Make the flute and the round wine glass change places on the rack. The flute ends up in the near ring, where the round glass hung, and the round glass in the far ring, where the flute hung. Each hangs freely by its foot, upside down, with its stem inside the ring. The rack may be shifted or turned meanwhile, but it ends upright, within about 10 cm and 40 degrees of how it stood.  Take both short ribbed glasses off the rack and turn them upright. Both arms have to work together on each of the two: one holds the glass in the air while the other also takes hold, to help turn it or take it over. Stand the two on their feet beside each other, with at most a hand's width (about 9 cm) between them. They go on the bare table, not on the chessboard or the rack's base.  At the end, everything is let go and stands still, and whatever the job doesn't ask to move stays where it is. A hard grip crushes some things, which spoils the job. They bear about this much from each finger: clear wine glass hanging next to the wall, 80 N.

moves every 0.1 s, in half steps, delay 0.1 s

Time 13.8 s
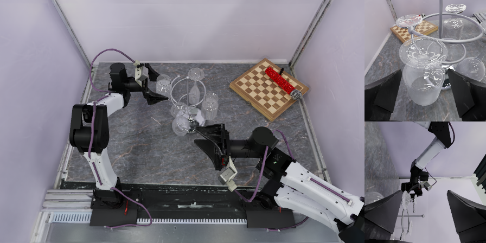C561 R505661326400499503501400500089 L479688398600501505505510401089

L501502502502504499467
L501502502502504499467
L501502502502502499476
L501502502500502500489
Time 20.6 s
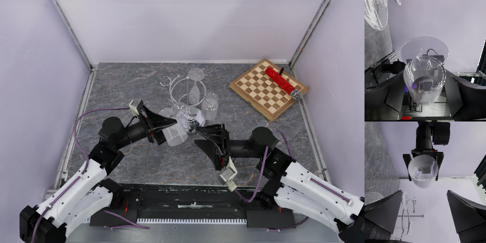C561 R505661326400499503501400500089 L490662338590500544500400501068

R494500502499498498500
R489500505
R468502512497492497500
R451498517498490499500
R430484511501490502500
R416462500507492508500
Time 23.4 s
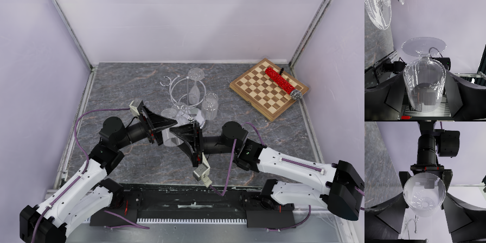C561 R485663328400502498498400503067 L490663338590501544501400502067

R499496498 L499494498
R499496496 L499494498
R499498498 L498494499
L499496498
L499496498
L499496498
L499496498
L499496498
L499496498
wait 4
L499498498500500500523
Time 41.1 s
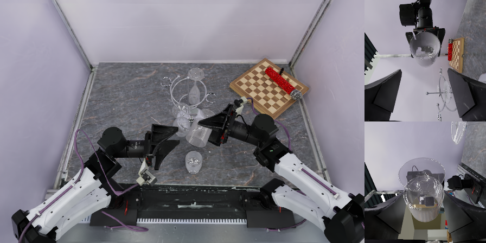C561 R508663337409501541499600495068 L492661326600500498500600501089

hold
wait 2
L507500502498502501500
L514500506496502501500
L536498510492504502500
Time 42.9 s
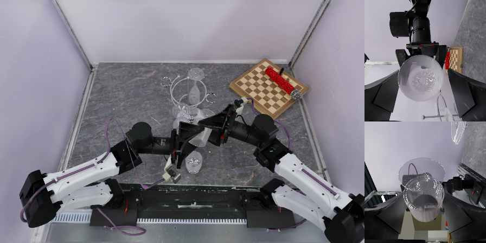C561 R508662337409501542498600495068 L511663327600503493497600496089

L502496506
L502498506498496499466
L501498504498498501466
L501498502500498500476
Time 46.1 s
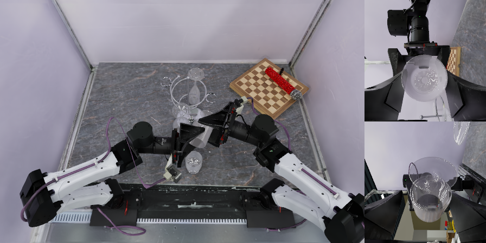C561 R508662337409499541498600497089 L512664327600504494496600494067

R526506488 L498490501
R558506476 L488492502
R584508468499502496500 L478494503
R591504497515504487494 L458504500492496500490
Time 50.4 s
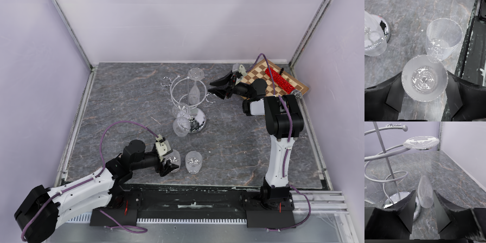C561 R525695406405486526527501596035 L487716330588537531534497406067

L501500498500502500523
L499500498498500501520
L498508499
L495512497495500506500
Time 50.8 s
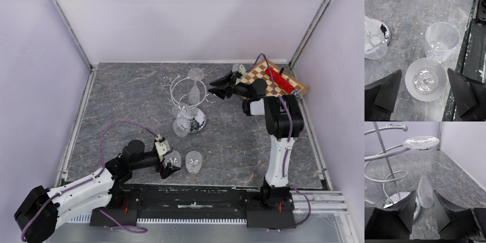C561 R525695406405486526527501596035 L488715330589535531533498406089

L495512497495500506500
L495512497495500506500
L497512497497500505500
L498508499
L487500498
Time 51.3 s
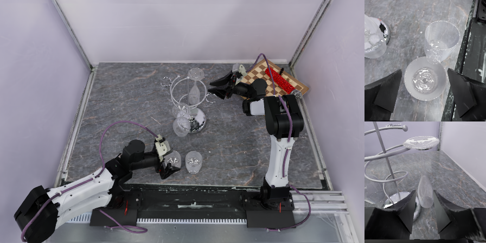C561 R525695406405486526527501596035 L487715329588536530533497406089

L477490494
L454468485
L431450479
L417436481501496504500
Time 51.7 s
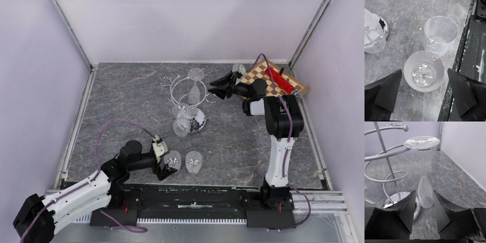C561 R525695405404486526526500597035 L480710329588533534536498407089

L417436481499494511500
L436438503494478521500
L453444525489464526500
L478436551494448523500
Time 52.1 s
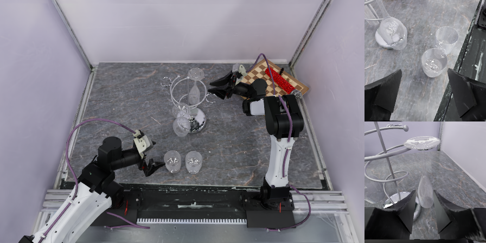C561 R525695405404486526526500597035 L472696330584534542544502410089

L492428578501432518500
L513426590506418506500
L524420599514408498500
L541414598522404483500
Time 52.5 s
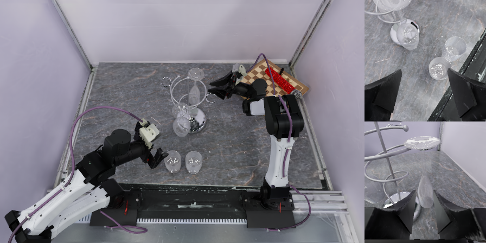C561 R525695405404486526526500597035 L477688336568544558562506422089

L550402596530402470500
L541408579531414465500
L529416562528428462500
L503422545523448466500
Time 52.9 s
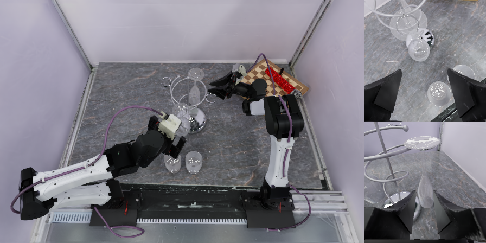C561 R525695405404486526526500597035 L488684344547537580583512446089

L493432531518464469500
L488448522514476477500
L492460515509484483500
L495466510509488487500
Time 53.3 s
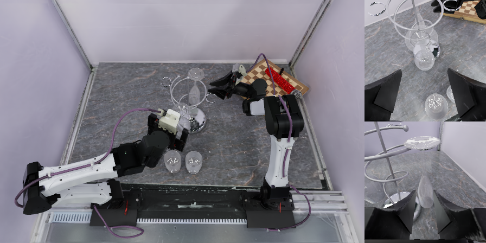C561 R525695405404486526526500597035 L488679348540529587590508457089

L496472507507490488500
L497474505505492490500
L497480505504494493500
L499486502
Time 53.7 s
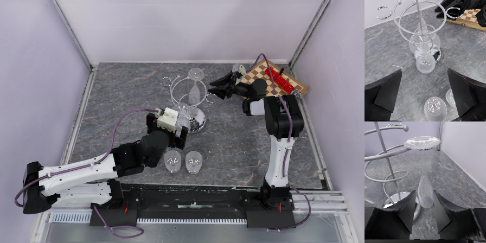C561 R525695405404486526526500597035 L487676349537525590592505461089

L500494500
hold
hold
hold
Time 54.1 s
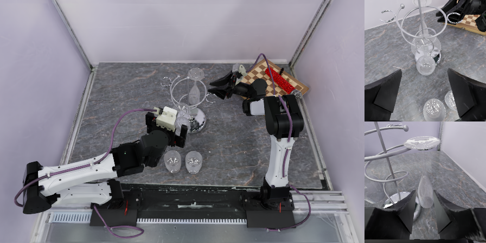C561 R524694406404486525526499597035 L487675349536523590592504462089

hold
R487498504500498500500 L504504507
R473498506 L507506517
R441498514500492500500 L521512542498500501500
R414504518498490499500 L534520563
R409508524494494500500 L540526576
R418514525491498499500 L541526573497504503500
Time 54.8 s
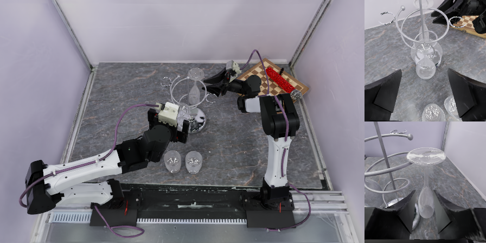C561 R513691406403485518518495598035 L490678356534525591593503464089

R447518525489504499500 L538514562500506500500
R468518526489508499500 L535504554501506498500
R488520522489510499500 L527502540502508499500
R497520518491508499500 L520504530502506501500
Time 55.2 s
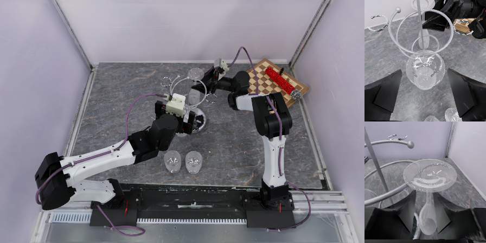C561 R506691408403485517517497598035 L494680364534526590593502464089

R498518515494508500500 L512504519502506501500
R500516513496506499500 L508504512
R499516511496506499500 L505506511
R499516511496504499500 L503508510
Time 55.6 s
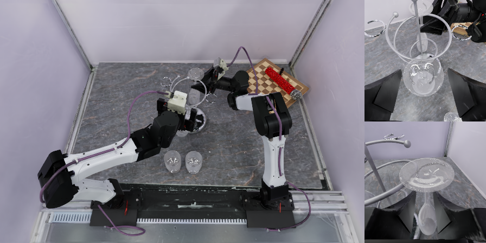C561 R506692409403485518519498598035 L495679366535525590593501464089

R499514509496504499500 L501510510500502506500
R498510507 L501510510500502506500
R499504502 L500510508500502506500
L501504504
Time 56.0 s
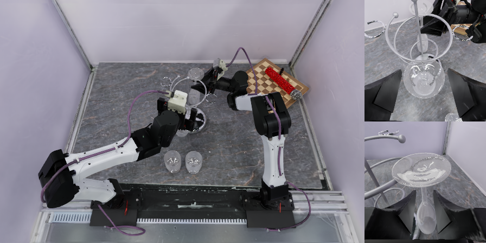C561 R506694410403486520521500598035 L495681367535526590593503463089

hold
hold
hold
hold
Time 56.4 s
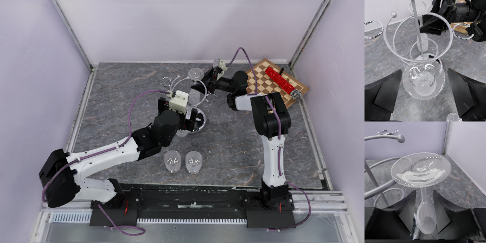C561 R506694410403486521521500598035 L496681367536526590592504462089

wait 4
R499498498500500500470 L500500500499500498473
R499496498500500500470 L500500500499500498473
R499498498500500500480 L500500500499500498480
R501498498500500500495 L499500498499500498493
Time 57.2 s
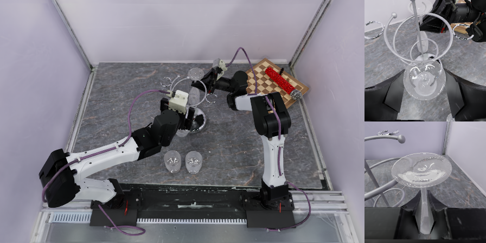C561 R506694410403486520521499598011 L496681367536526590592504462070

R501498498500500500495 L499500498500500500493
R501498498500500500495 L499500498500500500492
R502492499 L498496499
R502486501 L498490499
R505478511 L493480498
R510468518 L491472497
R510470520 L489474493
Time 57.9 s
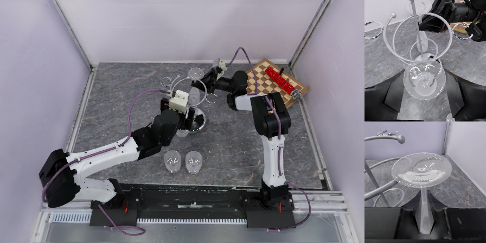C561 R506693411403487521521500598011 L496680367536526589592504462070

R512474519 L489478491
R510484512 L489484491
R511488507 L491488492
R511492507 L494490494
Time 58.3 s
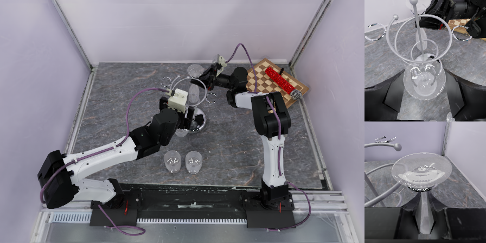C561 R505690412403486520521500598011 L495679367536526590592504462070

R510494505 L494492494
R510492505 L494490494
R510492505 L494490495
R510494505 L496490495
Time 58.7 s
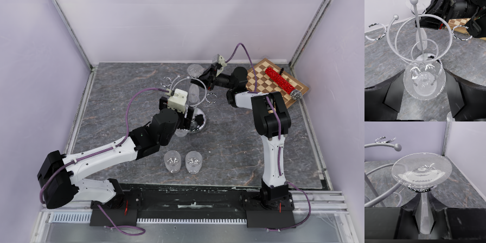C561 R505690412403486520520499598011 L494678366536526590592504462070

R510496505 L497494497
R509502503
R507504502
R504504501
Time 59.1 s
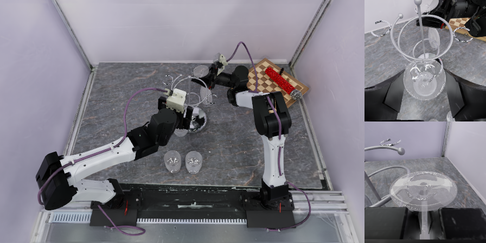C561 R506689413403486519520499598006 L494678366536526590592504462070

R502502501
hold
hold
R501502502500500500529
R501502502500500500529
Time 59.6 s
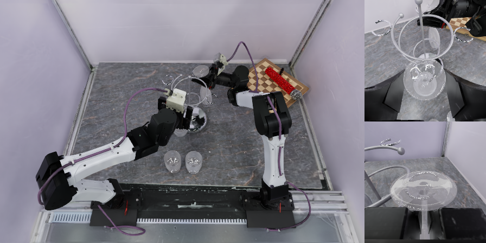C561 R506689413403486520520499598012 L494678366536526590592504462070

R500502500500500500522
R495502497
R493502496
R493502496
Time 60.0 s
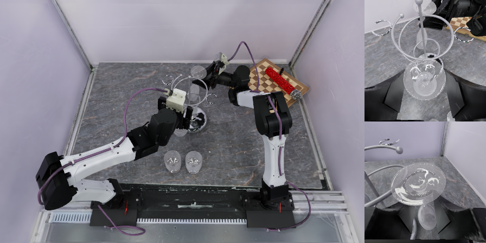C561 R508689413403486520521499598034 L494678366536526590592504462070

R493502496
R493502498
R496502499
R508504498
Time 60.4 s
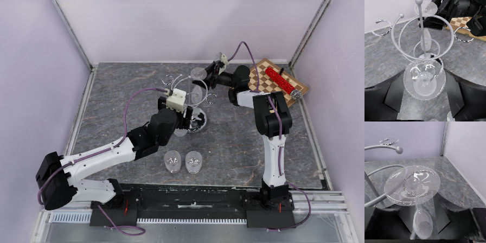C561 R508690413403486520521500598034 L494678366536526590592504462070

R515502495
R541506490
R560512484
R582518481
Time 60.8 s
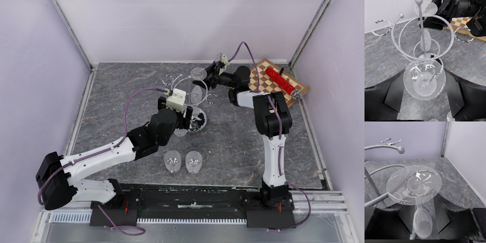C561 R510690412403486519520499598034 L494678366536526590592504462070

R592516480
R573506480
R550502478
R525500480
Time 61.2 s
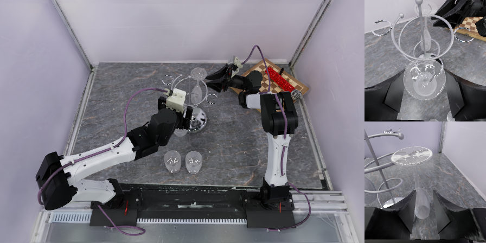C561 R522692412403485521522499598034 L494678366536526590592504462070

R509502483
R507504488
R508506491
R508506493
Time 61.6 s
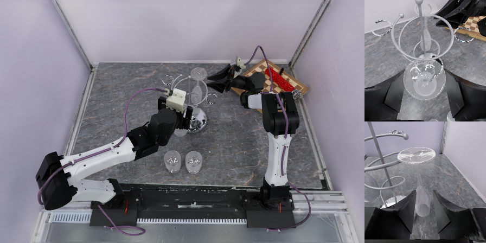C561 R523691410403485519520497598034 L494678366536526590592504462070

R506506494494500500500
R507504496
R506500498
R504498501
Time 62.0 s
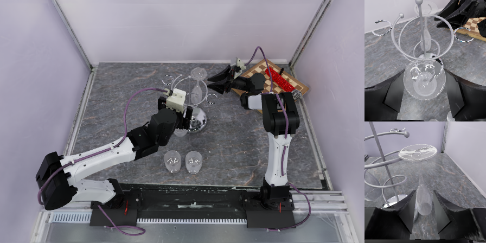C561 R523693410403486519519500598034 L494678366536526590592504462070

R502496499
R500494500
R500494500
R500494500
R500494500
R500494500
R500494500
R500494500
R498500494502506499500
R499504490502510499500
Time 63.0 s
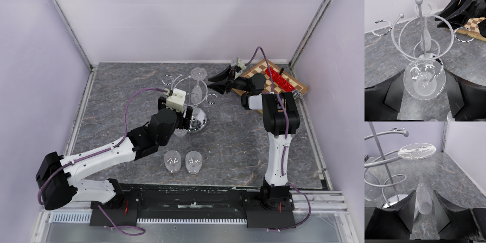C561 R524693409403486520520501598034 L494678366536526590592504462070

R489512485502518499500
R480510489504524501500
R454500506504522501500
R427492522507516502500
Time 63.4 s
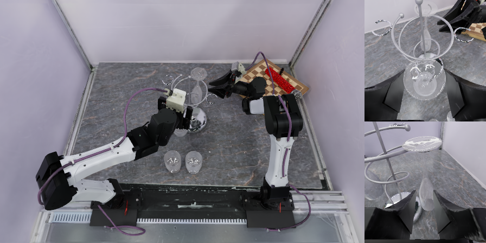C561 R524696406405487527527502596034 L494678366536526590592504462070

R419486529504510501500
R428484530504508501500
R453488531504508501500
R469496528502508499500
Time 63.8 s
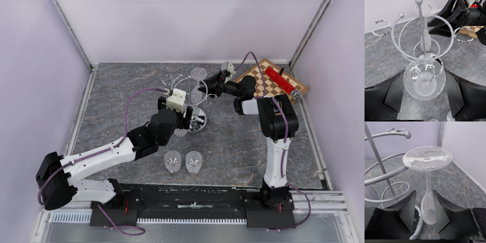C561 R513693408405486528528501596034 L494677366536526590592504462070

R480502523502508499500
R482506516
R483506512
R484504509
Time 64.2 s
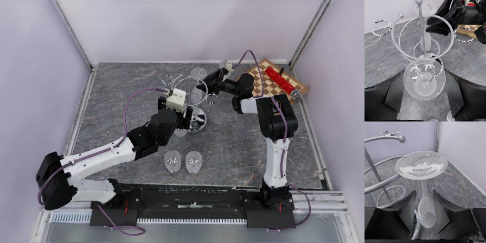C561 R512693409406486531531501595034 L494677366536526590592504462070

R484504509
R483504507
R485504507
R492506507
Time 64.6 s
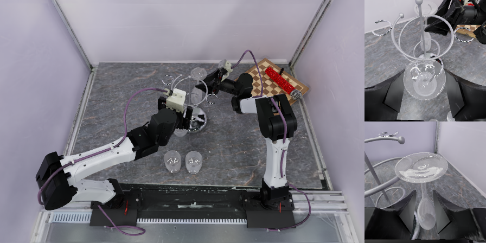C561 R511692410406486531531500595034 L494677366536526590592504462070

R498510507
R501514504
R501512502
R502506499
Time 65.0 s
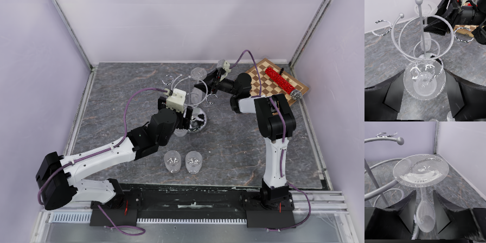C561 R510693411406486531532499595034 L494677366536526590592504462070

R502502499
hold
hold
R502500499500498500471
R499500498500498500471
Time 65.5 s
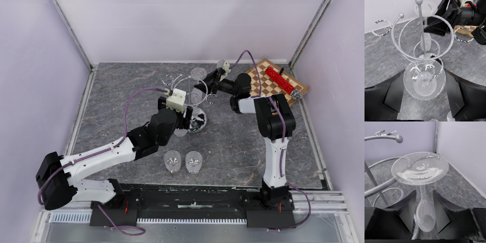C561 R510693411406486531532500595025 L494677366536526590592504462070

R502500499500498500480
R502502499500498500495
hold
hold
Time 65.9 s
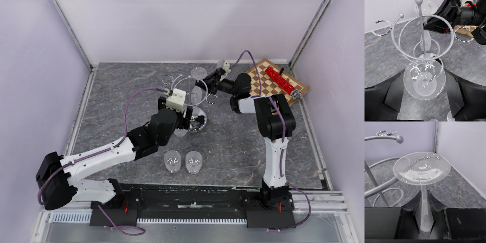C561 R510693411406486531532499595010 L494677366536526590592504462070

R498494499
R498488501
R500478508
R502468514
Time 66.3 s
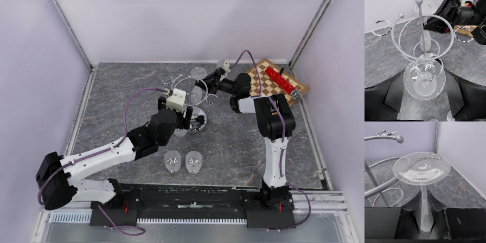C561 R510693411406486530531499595010 L494677366536526590593504462070

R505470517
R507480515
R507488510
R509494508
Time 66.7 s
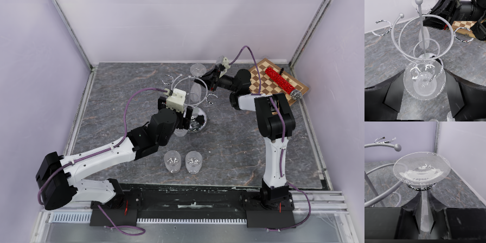C561 R509690413405486529530498595010 L494677366536526590593504462070

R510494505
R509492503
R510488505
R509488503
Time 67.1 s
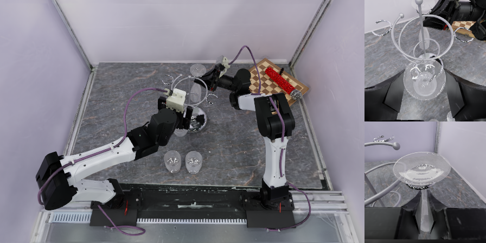C561 R510691413405487530530500595010 L494677366536526590593504462070

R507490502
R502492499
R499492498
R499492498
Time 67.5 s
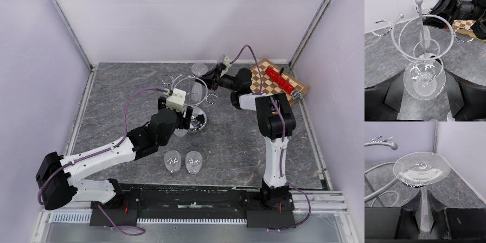C561 R511690414406486530530500595010 L494677366536526590593504462070

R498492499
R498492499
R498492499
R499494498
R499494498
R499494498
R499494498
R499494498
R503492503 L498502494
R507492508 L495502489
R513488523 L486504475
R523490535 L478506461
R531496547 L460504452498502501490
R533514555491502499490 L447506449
